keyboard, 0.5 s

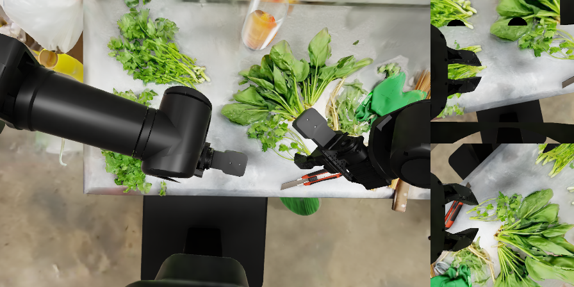R 273 669 -42, 0 100 0, 69 0 72, 66. L -34 688 -55, 1 100 0, -25 0 -97, 31. Camera 749, 2 100 -4, 100 -2 0

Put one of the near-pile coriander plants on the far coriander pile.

R> x1 L> a1 f28 s1 x29
